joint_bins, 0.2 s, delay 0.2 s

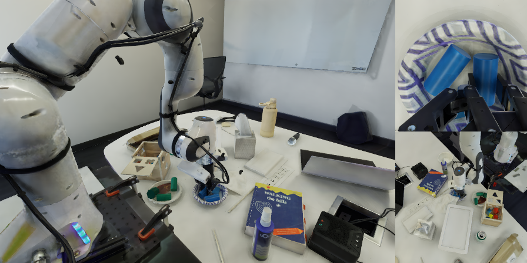R joints -4 48 -1 -131 -10 180 -1, 466 -20 23, 0 0 -100, -9 100 0, 29. Camera -3 -463 626, 63 64 -44, 71 -71 -3

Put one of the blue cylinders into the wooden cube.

138 107 130 113 125 123 131 0
